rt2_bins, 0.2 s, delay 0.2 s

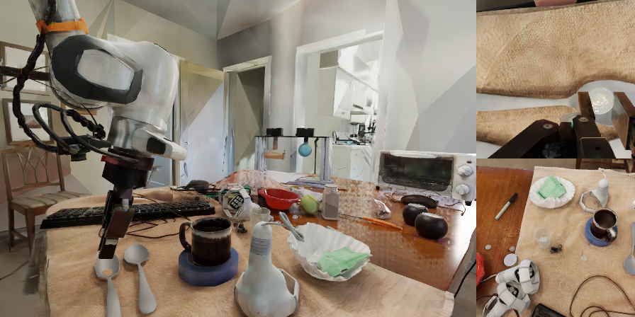R 249 12 52, -26 4 -97, 15 99 0, 17. Camera 159 -415 242, 66 74 -9, 75 -66 2

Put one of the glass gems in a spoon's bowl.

0 128 128 124 128 128 128 254
